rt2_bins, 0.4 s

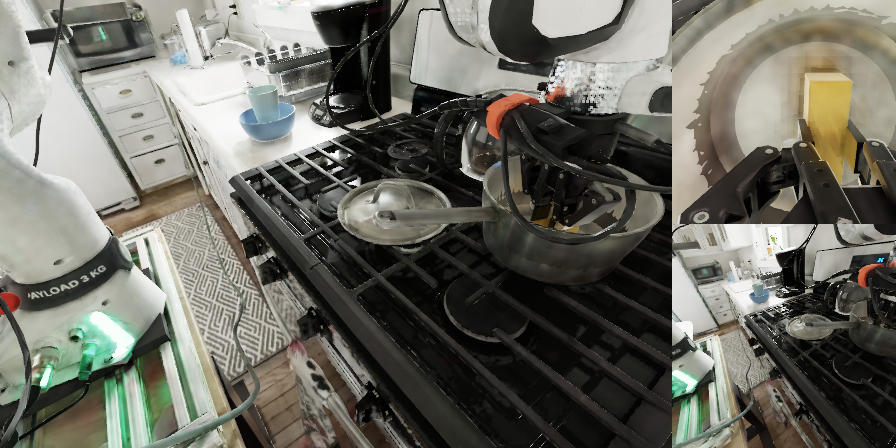R 559 -315 69, -2 -2 -100, 37 93 -2, 27. Camera 147 -471 385, 37 69 -62, 83 -55 -11

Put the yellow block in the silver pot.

0 128 128 128 127 128 127 112
